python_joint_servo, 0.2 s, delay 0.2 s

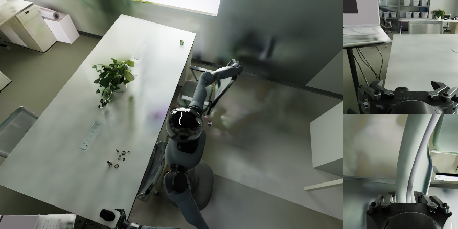R joints -145 3 -44 40 39 25 40, -280 -1007 199, -11 -64 -76, 99 -6 -9, 38. L joints 117 -52 -65 -109 -48 -2 17, 367 493 125, 94 -5 -34, -5 -100 0, 101. Camera -28 362 1448, 15 -49 -86, -96 -29 0
right.servo_j([-2.531, 0.046, -0.767, 0.700, 0.687, 0.439, 0.700])
right.gripper.move(0.038)
left.servo_j([2.047, -0.909, -1.142, -1.894, -0.843, -0.028, 0.291])
left.gripper.move(0.101)

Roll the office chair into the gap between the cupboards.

right.servo_j([-2.515, -0.046, -0.748, 0.701, 0.719, 0.475, 0.625])
right.gripper.move(0.036)
